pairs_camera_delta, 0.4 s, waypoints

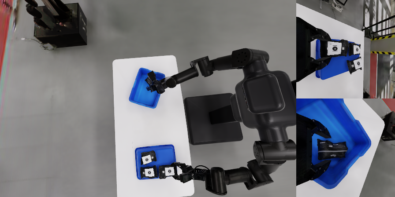R 41 -121 1325, -15 -16 98, 87 -49 6, 91. L 177 522 1086, -64 23 73, -10 -97 23, 63. Camera 1282, 0 -23 -97

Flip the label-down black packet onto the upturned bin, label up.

R: position x=+0 y=+1 z=+5 rotation rx=+0.0 ry=+0.0 rz=-0.1 | L: position x=+1 y=+0 z=+2 rotation rx=-0.1 ry=+0.1 rz=+0.1 grip=-39
